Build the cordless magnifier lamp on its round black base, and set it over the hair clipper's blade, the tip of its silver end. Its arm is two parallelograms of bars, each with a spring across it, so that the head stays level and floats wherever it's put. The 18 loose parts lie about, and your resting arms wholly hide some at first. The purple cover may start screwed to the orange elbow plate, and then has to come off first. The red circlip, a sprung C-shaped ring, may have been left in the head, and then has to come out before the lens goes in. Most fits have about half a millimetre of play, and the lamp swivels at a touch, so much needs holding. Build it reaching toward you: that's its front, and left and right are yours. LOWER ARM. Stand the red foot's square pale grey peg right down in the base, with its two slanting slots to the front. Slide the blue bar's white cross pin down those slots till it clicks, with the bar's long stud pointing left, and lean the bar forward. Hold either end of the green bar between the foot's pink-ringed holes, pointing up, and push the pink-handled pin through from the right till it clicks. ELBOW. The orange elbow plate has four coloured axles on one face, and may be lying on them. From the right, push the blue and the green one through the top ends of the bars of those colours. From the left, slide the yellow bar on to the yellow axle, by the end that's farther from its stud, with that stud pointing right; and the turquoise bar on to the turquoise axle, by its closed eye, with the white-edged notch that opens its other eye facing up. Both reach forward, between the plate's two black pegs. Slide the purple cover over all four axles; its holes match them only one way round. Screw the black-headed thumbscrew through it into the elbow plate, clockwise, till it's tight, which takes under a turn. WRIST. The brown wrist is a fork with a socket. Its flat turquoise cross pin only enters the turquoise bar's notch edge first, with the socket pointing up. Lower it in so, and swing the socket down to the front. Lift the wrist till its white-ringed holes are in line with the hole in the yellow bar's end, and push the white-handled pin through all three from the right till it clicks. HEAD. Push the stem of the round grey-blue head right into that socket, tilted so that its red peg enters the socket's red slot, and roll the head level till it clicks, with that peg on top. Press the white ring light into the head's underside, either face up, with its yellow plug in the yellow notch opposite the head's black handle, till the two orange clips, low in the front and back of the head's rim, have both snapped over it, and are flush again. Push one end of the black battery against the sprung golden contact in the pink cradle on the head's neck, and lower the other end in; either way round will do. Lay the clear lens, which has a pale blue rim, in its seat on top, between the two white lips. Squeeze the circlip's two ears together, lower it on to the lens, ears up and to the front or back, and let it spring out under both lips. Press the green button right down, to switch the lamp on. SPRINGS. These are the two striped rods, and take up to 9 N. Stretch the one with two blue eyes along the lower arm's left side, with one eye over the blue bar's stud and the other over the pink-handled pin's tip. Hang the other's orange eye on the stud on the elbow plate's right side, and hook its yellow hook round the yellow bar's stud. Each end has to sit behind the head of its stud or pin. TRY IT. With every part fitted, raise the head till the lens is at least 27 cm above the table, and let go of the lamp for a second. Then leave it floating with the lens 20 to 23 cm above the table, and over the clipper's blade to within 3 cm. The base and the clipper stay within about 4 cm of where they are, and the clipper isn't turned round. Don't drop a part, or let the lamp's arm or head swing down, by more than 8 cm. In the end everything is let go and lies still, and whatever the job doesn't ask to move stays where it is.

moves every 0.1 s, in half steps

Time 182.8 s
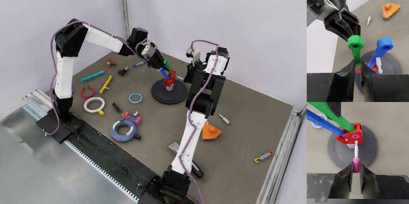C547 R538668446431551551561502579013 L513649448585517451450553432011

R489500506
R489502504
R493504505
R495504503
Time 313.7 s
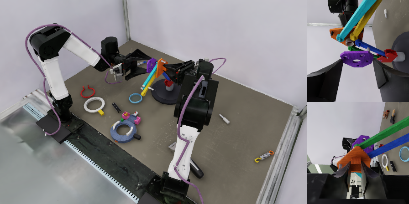C547 R511639433436501577500600499021 L490643441587502450497600497069

L520466492509508487490
L520468492508508489490
L520472492508508489490
L517474495508506489490
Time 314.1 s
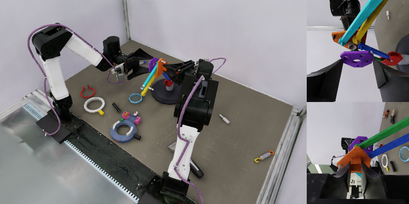C547 R511639433436501577500600499021 L492642439585501448499600499069

L513478498506506491490
L508478500506504491490
L506476501506504491490
L504474501506504493490
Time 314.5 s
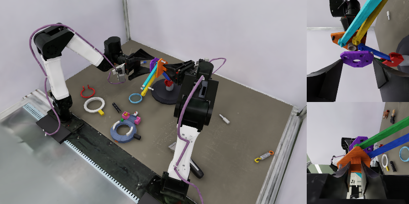C547 R511639433436501577500600499021 L493642439585500447500600500069

L504476501506504493490
L504478501506504493490
L502482498503502495490
L500490498
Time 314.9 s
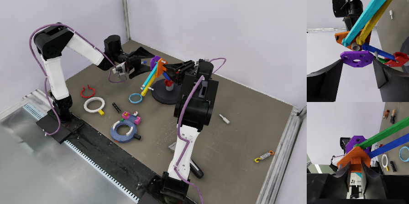C547 R511639433436501577500600499021 L494640439584499447502600502069

L498496498
hold
hold
hold
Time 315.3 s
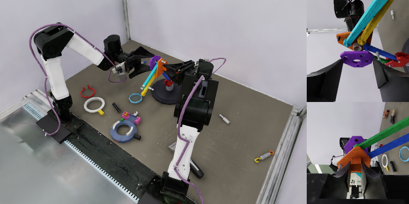C547 R511639433436501577500600499021 L494639439584499446503600503069

hold
L501502494
L504502489499502504490
L507502485
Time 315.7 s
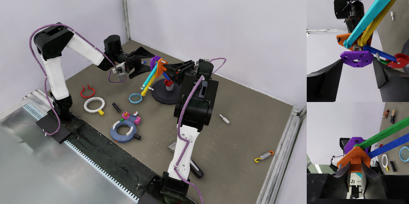C547 R511639433436501577500600499021 L494639438584499445502600502069

L504502489
L503498496
L500494502
L499494504
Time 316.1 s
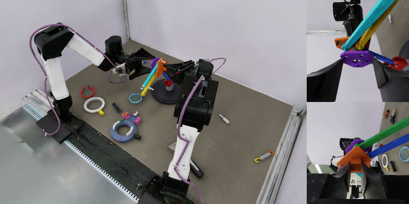C547 R511639433436501577500600499021 L495640437583500444501600500069

L499492504
L499492504
L499492504
L500490502
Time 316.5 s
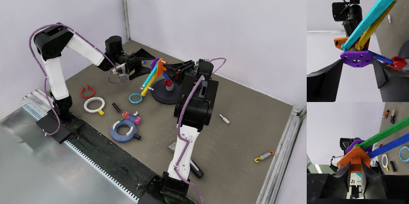C547 R511639433436501577500600499021 L494640437583500444500600501069

L500490502
L501494504
L502498502
hold
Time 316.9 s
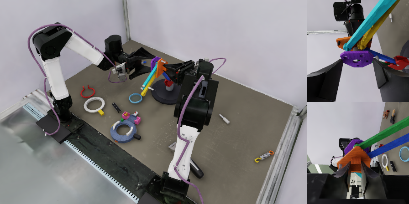C547 R511639433436501577500600499021 L494639437583500445501600502069

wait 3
L502502500
L502502500
L504500499
L507502497
L509502496
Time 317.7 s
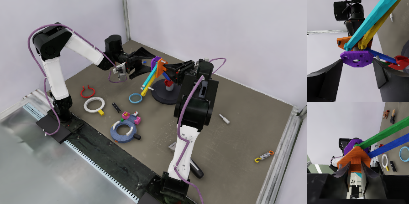C547 R511639433436501577500600499021 L495639437583500445502600502069

L509502494
L509504494
L511504494
L509504494
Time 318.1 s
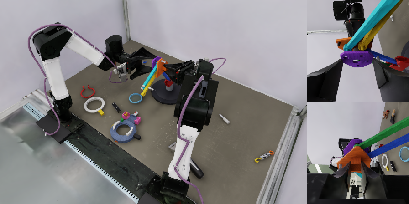C547 R511639433436501577500600499021 L496639436584500446501600502069

L507504493
L507502495
L505502497
L505502497
L505502495
L505502497
L505502497
